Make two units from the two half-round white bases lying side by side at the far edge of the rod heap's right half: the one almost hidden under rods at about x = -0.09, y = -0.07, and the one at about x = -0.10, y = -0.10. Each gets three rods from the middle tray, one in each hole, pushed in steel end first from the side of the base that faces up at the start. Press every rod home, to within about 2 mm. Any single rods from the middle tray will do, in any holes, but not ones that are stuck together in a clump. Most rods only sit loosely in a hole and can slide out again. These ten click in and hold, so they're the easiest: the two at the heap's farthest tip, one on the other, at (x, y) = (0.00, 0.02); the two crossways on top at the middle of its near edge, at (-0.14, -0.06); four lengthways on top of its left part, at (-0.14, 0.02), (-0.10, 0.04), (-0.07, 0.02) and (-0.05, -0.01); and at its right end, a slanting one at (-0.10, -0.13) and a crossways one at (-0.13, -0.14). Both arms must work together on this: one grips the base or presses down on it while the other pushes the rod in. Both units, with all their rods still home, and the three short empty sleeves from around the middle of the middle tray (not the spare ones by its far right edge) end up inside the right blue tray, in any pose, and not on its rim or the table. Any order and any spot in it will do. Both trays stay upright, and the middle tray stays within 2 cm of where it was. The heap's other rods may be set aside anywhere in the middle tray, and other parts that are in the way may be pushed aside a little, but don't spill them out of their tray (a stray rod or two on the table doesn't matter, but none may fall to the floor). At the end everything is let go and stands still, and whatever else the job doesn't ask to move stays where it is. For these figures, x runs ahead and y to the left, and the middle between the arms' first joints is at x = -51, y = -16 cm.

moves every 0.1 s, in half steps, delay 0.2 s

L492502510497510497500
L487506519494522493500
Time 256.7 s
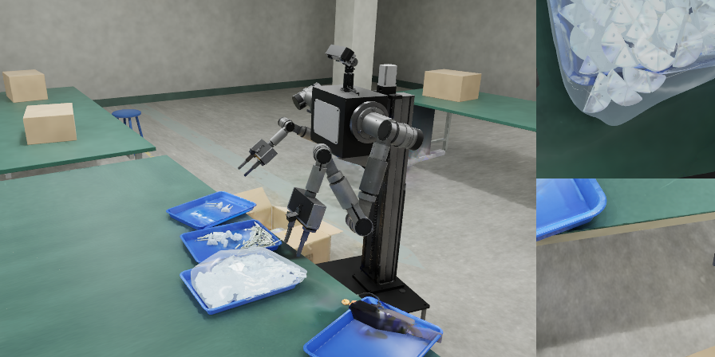C520 R468692794428564475466498594093e580669849 L520687596470595488465501594093e578672610

L472510536491542490492
L461512554487558484492
L451514569485572482489
L441518578484584479491
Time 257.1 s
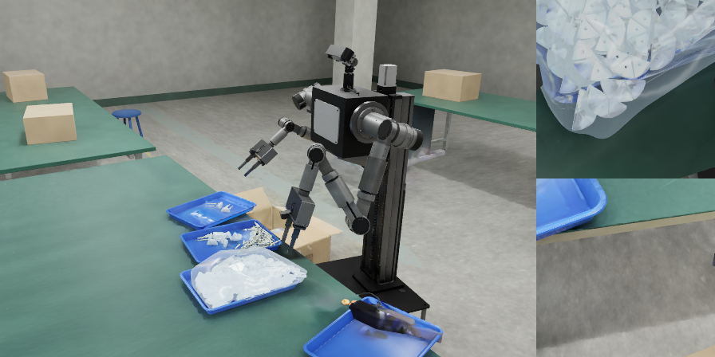C520 R468692794428564475466498594093e580669849 L514688603472596490490508599088e574670609

L440518580486586480488
L441514578487584483490
L439514578489586483487
L439516578492586482490
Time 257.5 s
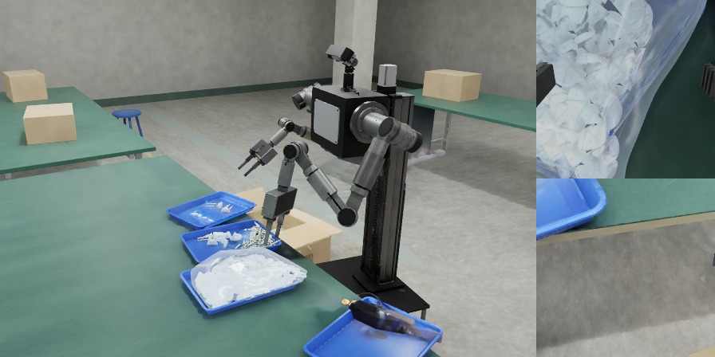C520 R468692794428564475466498594093e580669849 L502692620481598493552516584074e563662607

L441516578494586483488
L441516578495586485491
L439514578499584487488
L441514578500586487490
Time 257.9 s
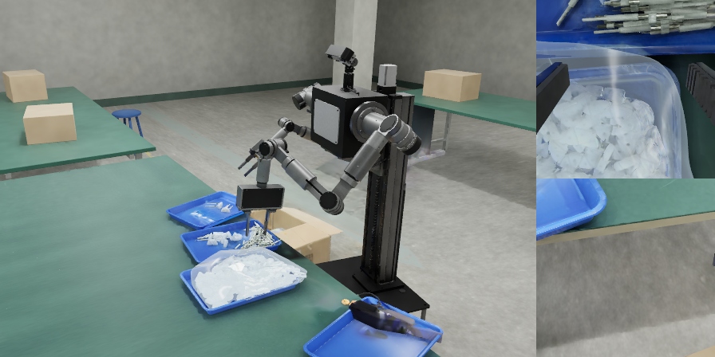C520 R468692794428564475466498594093e580669849 L489696638490599496595511530060e549650611

L447518570502576490489
L453522559502564490492
L471534532501538492495
L485544512501516496500e498512535
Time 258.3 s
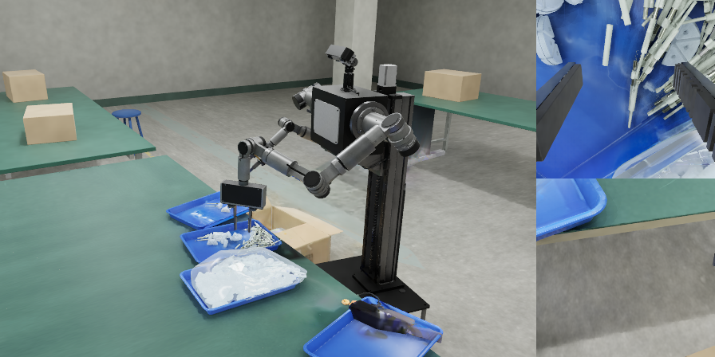C520 R468692794428564475466498594093e580669849 L476700653497600499595502468046e538638621

L496538499e507524522
L503528499
L504520495
L503512497
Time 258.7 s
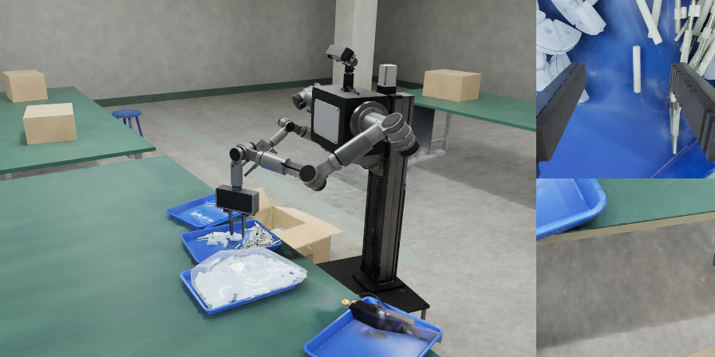C520 R468692794428564475466498594093e580669849 L472707656499600499589500455044e536637629

L503506497
L503504497
L503504499
L505504498
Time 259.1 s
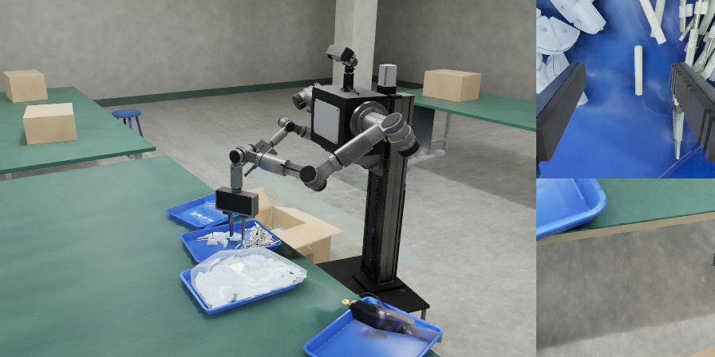C520 R468692794428564475466498594093e580669849 L472708656499600499589500455044e536637629

L505504498
hold
hold
hold
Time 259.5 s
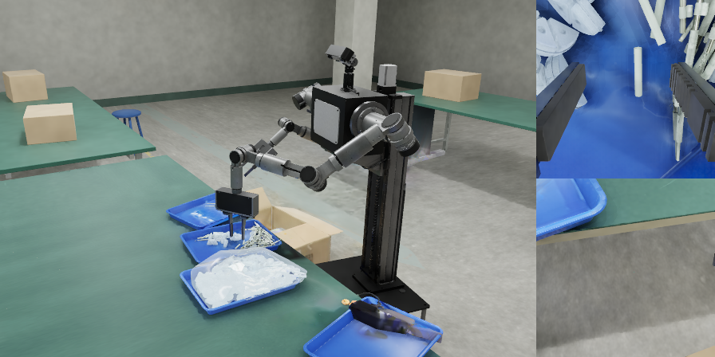C520 R468692794428564475466498594093e580669849 L472708656499600500589500455044e536637629

L501506492500496500482
L502512484500494500482
L503518486500494500477
L502520488499494502483
L502520494500498500492
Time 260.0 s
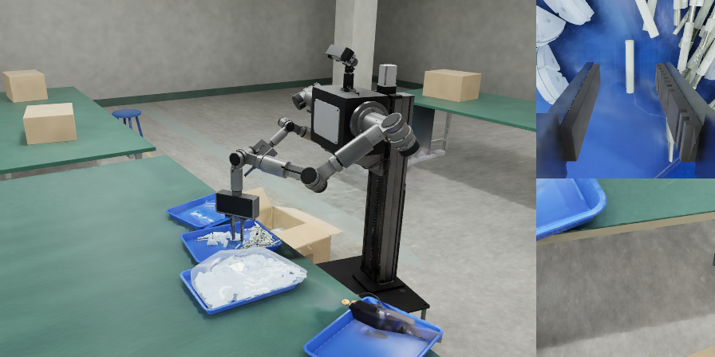C520 R468692794428564475466498594093e580669849 L473710654500600500591500457025e537638628

L502522501
L501518503e507516511
L502516501e507516509
L502512501
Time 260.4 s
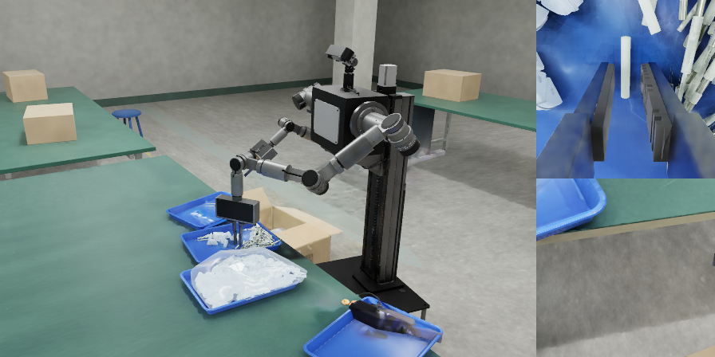C520 R468692794428564475466498594093e580669849 L473714653499600500591500459014e538640628

L500508500
hold
hold
hold
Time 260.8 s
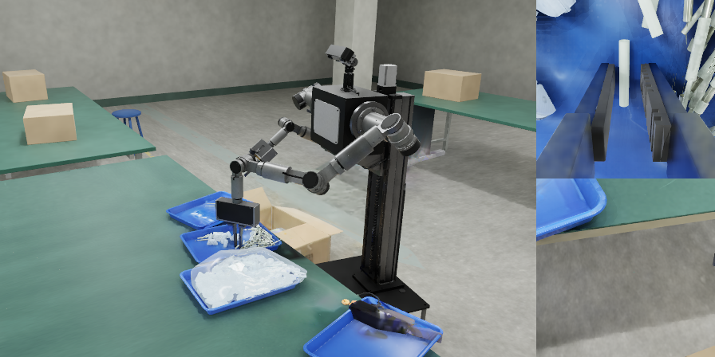C520 R468692794428564475466498594093e580669849 L473717653500600500591500459014e538642629

hold
L500500500500500500487
L499500502500500500487
hold
hold
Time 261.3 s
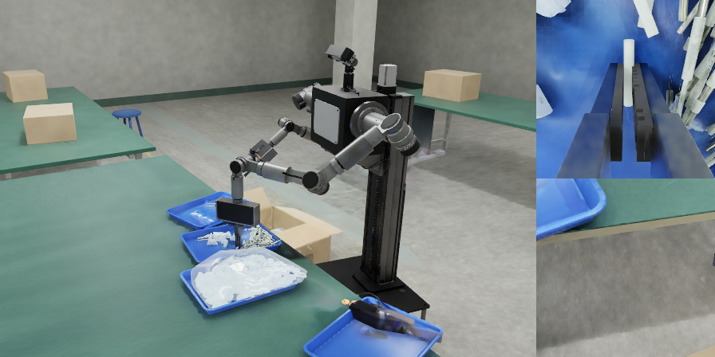C520 R468692794428564475466498594093e580669849 L473717652500600499591500459004e538642629

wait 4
L500486500
L499472497
L501474498
L500478500
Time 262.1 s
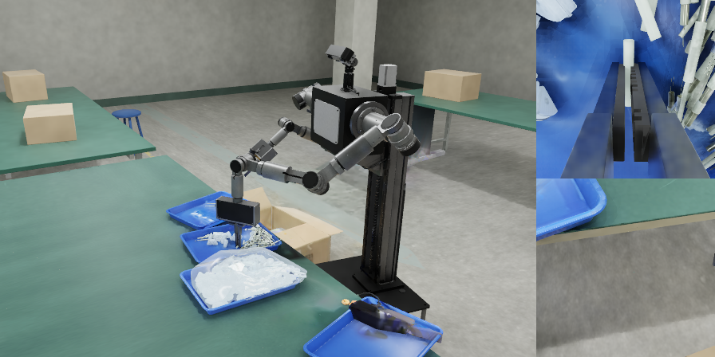C520 R468692794428564475466498594093e580669849 L473716653500600500591500459003e538642629

L500484500
L500490500
hold
hold
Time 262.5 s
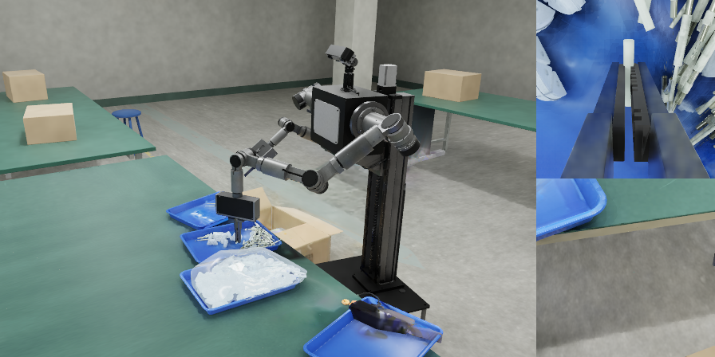C520 R468692794428564475466498594093e580669849 L473711653500600500591500459003e538640628

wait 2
L500484500
L500468500
L500460534502500505498
L500458568505500508498
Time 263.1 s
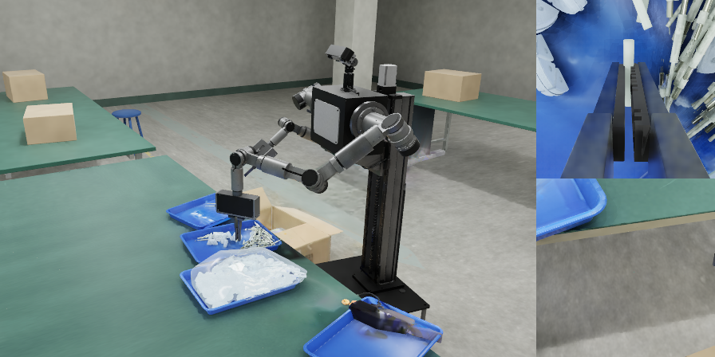C520 R468692794428564475466498594093e580669849 L473708653500600500591500459003e538640629

L496474603510502514498
L495490624513502517498
L497496629515502518498
L499496630515500518498
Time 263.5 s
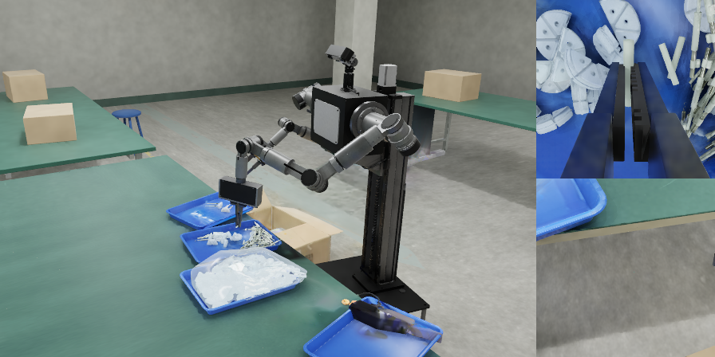C520 R468692794428564475466498594093e580669849 L473701669491600505591510460003e538641633

L499496630513500517498e521534570
L497494629512502519498e525530575
L498496632515500518498
L500496628513500517498
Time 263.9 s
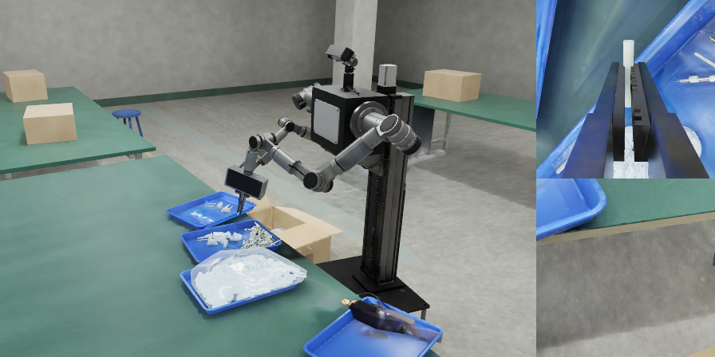C520 R468692794428564475466498594093e580669849 L472700697477596515588527461003e541648646

L500496628513500517498
L499494630515502518498
L493518606510502514498e533512567
Re500500500 L496520552504500506498e518506537
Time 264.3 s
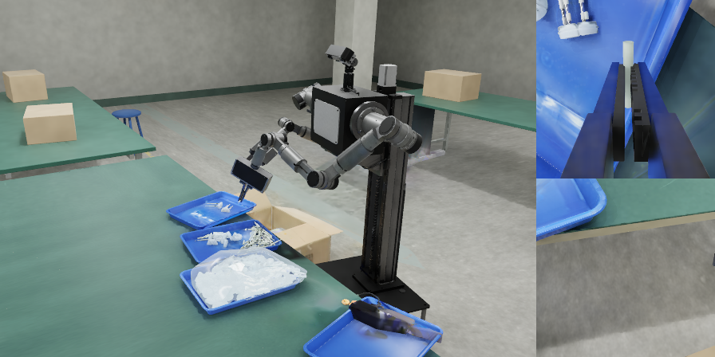C520 R468692794428564475466498594093e580669849 L471698725464590525583543465003e546650659

Re500500500 L501504513e495496496
L495522532502500505498
L489546536
Re500500500 L494530515e499498502
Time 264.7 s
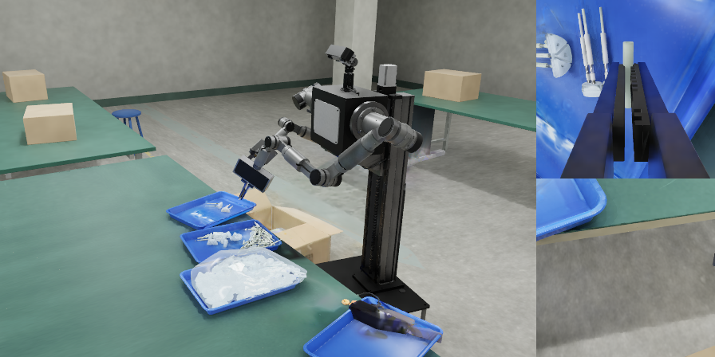C520 R468692794428564475466498594093e580669849 L470702737460587528581548467003e548651665

L493530506
L494532504
Re500500500 L497514501e496498494
L497512503
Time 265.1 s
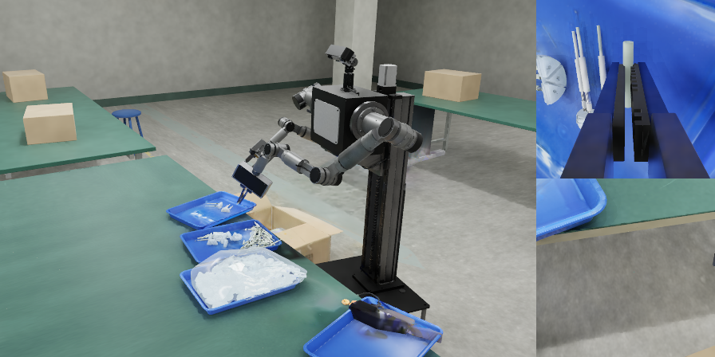C520 R468692794428564475466498594093e580669849 L468710740458586529580550467003e548650667

L497512503
L498510499
L500504500500502500514
L500500500500502500511
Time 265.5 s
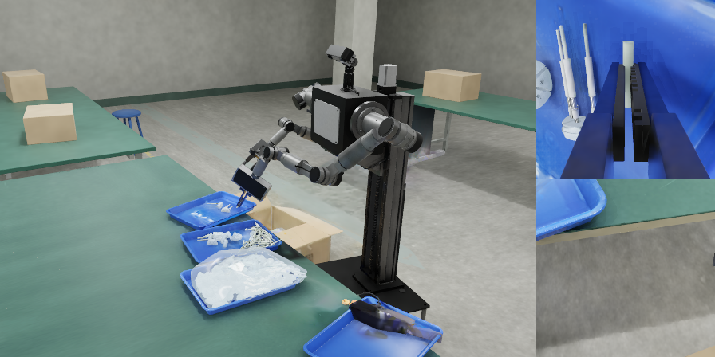C520 R468692794428564475466498594093e580669849 L468713741458586529580550467003e548650667

L500500500500500500505
hold
hold
hold
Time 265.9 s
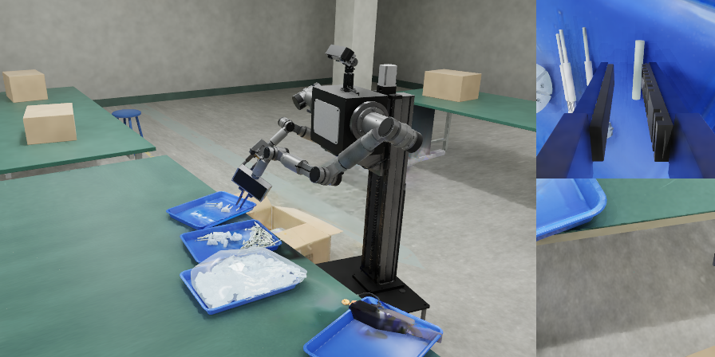C520 R468692794428564475466498594093e580669849 L468713741459586529580550466015e548650667

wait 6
L501484496
L505468491
L511440476499498497500
L518420462500496494500e510510502
L516446421497492486506e508514490
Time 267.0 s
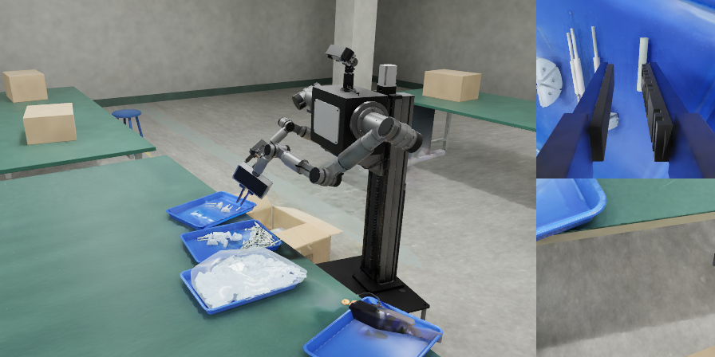C520 R468692794428564475466498594093e580669849 L469707740459587529580549466015e548650665

L517478385494488476506
L514492371492488476508
L510498369492486476506
L511500367490486475508
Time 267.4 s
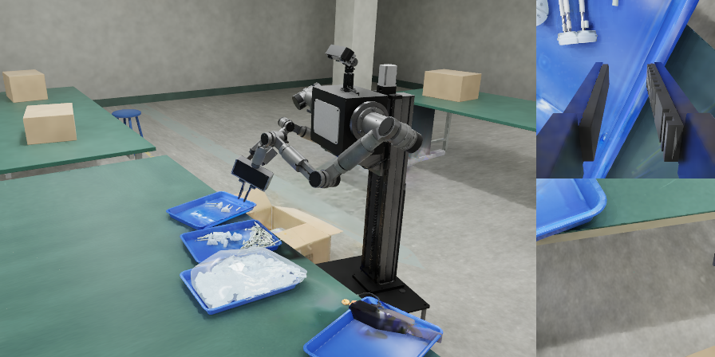C520 R468692794428564475466498594093e580669849 L473698720469592524588537471021e547651660

L510498369490486475506
L510500369490486475508
L510498369489486477506
L510502380491486479507
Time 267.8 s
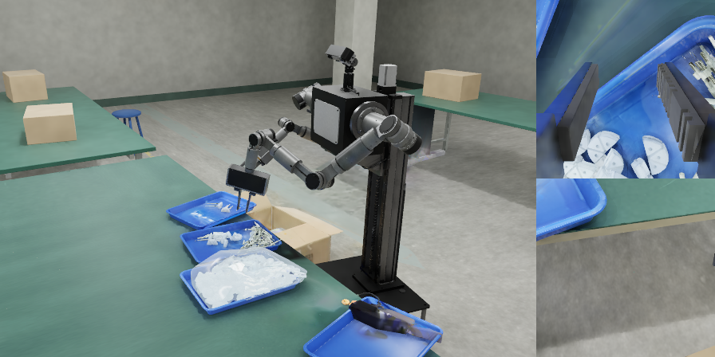C520 R468692794428564475466498594093e580669849 L475698692485598514596518479032e543649650

L509506390490488481505
L505524423493492489500
L498538452497496497500
L499534474
